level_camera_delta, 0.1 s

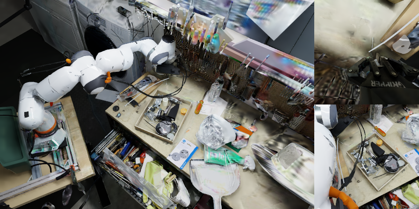R 59 1200 1074, 0 99 12, -99 -1 15, 21. Camera 1227, 0 82 57, 100 0 0

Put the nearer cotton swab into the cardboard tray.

R506512503501501498499
